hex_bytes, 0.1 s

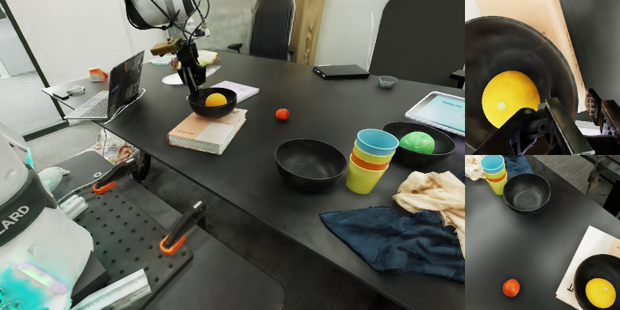R -138 304 810, 16 97 -16, -74 22 64, 35. Camera 405, -1 59 81, 100 2 0

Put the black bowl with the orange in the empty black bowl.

8008008008008008009AC
